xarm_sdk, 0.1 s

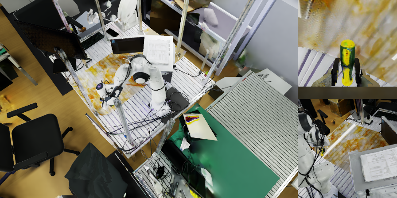R 269 355 70, -11 -8 -99, 56 -83 0, 27. Camera -579 590 1745, 35 -29 -89, -64 -77 0
arm.set_servo_cartesian([268.5, 355.1, 70.2, 179.9, 7.7, 33.8])
arm.set_gripper_position(281)

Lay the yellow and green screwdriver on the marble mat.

arm.set_servo_cartesian([300.4, 356.0, 75.0, 179.9, 7.9, 34.0])
arm.set_gripper_position(0)
